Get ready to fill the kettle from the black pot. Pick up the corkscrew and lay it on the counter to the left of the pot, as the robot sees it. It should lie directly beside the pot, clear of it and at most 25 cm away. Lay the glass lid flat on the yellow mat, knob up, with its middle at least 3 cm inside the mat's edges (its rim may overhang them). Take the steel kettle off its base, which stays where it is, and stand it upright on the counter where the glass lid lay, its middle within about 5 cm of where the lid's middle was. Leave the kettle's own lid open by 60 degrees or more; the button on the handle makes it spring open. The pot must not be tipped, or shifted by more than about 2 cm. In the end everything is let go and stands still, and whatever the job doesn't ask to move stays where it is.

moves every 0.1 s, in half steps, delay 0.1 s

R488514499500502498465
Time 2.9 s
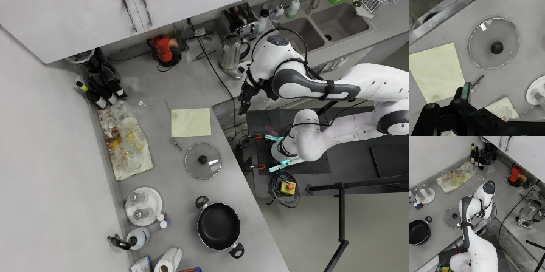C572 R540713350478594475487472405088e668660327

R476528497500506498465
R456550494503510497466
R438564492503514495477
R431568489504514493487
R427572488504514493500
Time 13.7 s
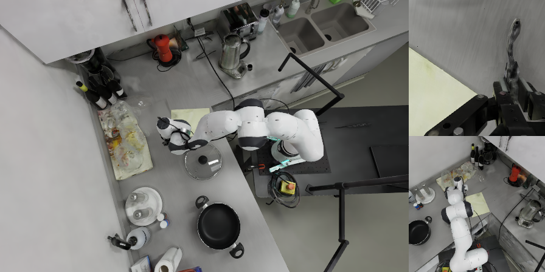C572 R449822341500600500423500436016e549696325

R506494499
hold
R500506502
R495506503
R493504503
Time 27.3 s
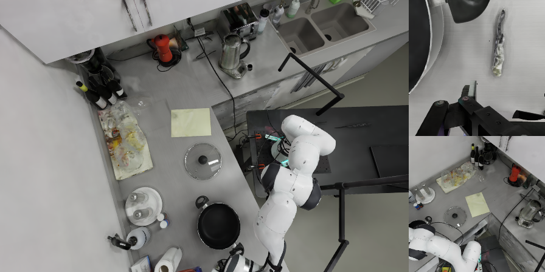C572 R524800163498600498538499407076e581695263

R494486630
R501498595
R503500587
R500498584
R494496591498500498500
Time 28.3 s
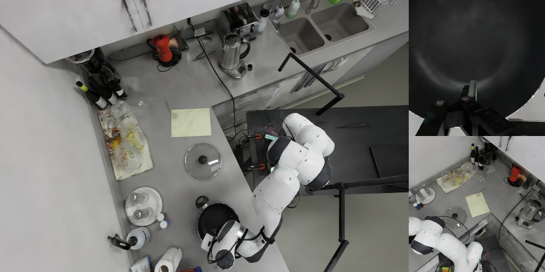C572 R518797200500600501535501406076e582674281

R493494570
R492492572
R488492579498498502500
R490492563
R489492567
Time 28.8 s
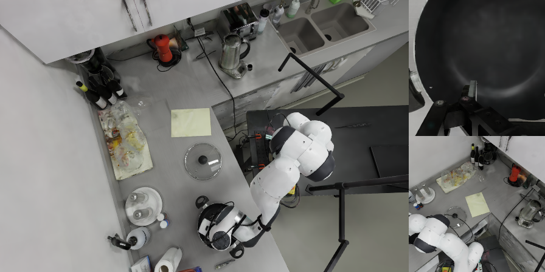C572 R516798215500600502535501406076e583668288

R491492570
R487492577498498500500
R488492561
R486490564
R485490566
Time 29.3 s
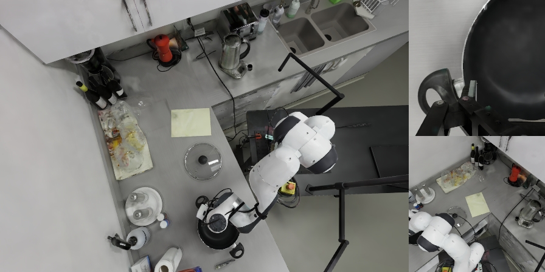C572 R513797231501600502534501406076e584664295

R483492574498498502500
R486492561
R486492562
R486492564
R481494574
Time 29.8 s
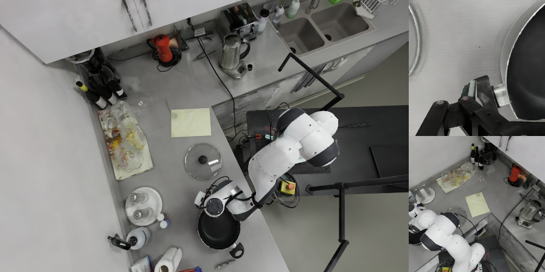C572 R510797247501600502533501406076e586661301

R483494560
R482494562498498502500
R482496564
R478498571
R481496557
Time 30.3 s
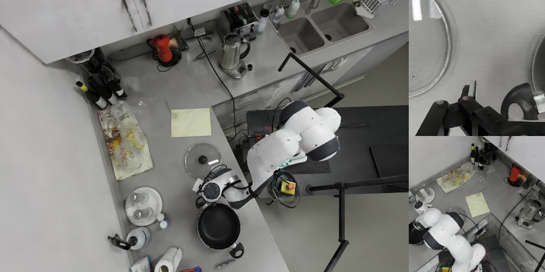C572 R508798260501600501532501405076e586659305

R478498561
R478500563
R476502572
R477500558498498502500
R476502560
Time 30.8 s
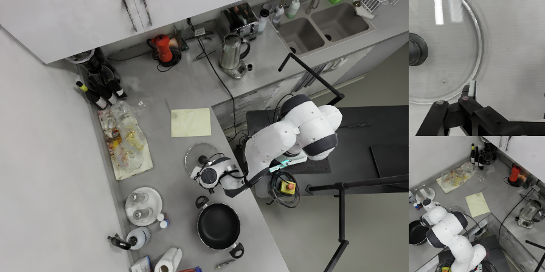C572 R505799275501600501532501405076e587658310

R476504562
R474506570
R475504556
R472508559
R472512561
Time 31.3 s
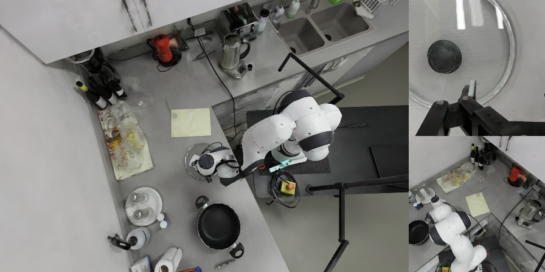C572 R503801290501600501531500405076e586658313

R470516571500498502500
R471516557
R470532551
R471544539
R470552532
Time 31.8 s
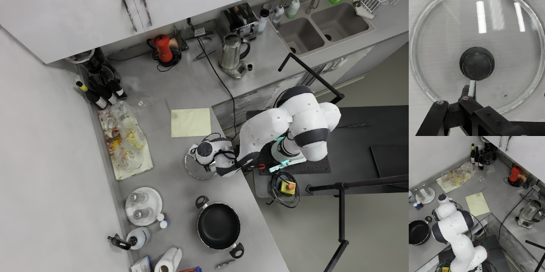C572 R501803304501600501530501405076e584658317

R471552530
R470546524
R468540513
R468536505
R467532499
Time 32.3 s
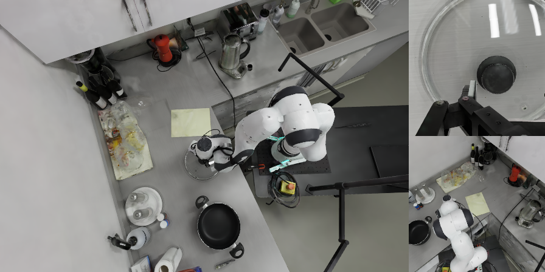C572 R500810311501600501530501405076e579661318

R468530497
R466530496
R466528496
R466528496
R466524495
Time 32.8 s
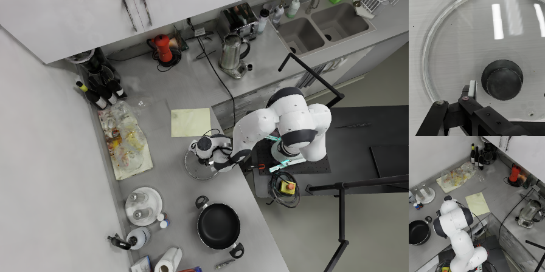C572 R500813312501600501530501405076e577663318

R467518493
R467514491
R468512489
R468512489
R470512489
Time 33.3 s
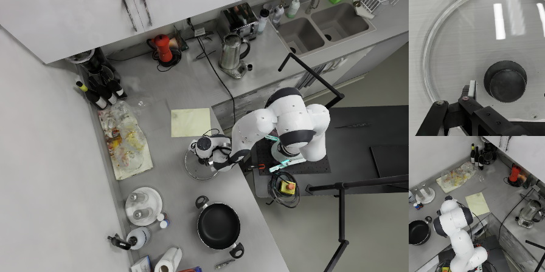C572 R500815313501600501530501405076e575664318

R474512490
R482510490
R490506492
R497502495
hold
